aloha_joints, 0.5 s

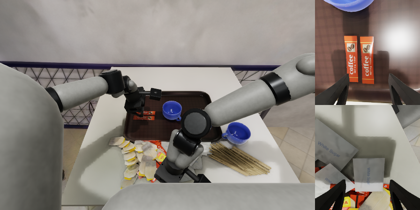R joints 59 169 90 -139 -22 -35 -44, 256 16 45, 5 7 -100, -81 59 0, 58. L joints -43 48 -55 -105 -9 32 -59, 521 128 70, 11 -25 -96, -99 6 -13, 54. Torso joints 572. Base. Camera 65 60 568, 70 0 -72, 0 -100 0
[-0.745, 0.833, -0.952, -1.832, -0.149, 0.567, -1.024, 0.60, 1.036, 2.949, 1.575, -2.421, -0.386, -0.608, -0.770, 0.65, 0.572, 0.000, 0.000, 0.000]

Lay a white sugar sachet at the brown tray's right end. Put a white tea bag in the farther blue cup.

[-0.678, 1.118, -0.899, -1.923, 0.026, 0.300, -1.023, 0.61, 1.037, 2.951, 1.577, -2.419, -0.380, -0.608, -0.771, 0.66, 0.572, 0.000, 0.000, 0.000]
